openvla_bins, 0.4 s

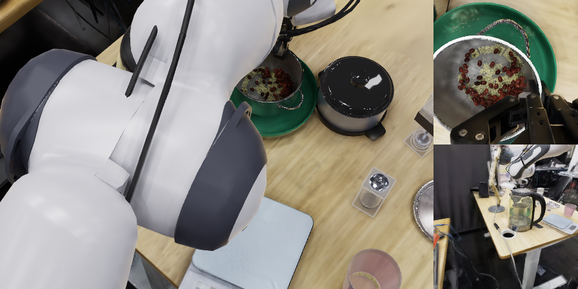R 110 -162 1060, -1 47 88, 45 -78 43, 7. Camera 921, 0 -47 -88

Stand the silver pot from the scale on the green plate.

127 132 135 128 128 128 1
